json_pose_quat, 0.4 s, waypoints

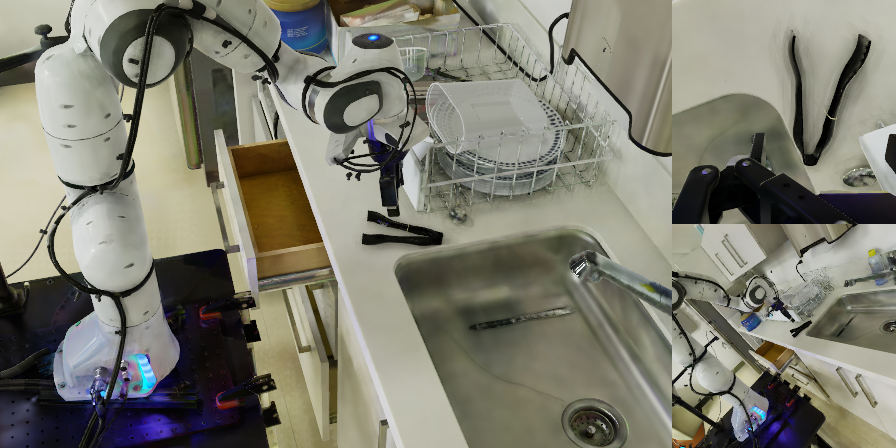R 109 -515 102, -6 -14 -99, 92 -39 0, 88. Camera -1024 -94 1139, 71 -19 -67, -26 -97 0
{"arm": {"position": [0.109, -0.515, 0.102], "rotation": [0.044, 0.832, 0.549, -0.063], "gripper": 0.088}}

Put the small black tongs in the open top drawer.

{"arm": {"position": [0.115, -0.520, 0.014], "rotation": [0.042, 0.833, 0.548, -0.064], "gripper": 0.078}}
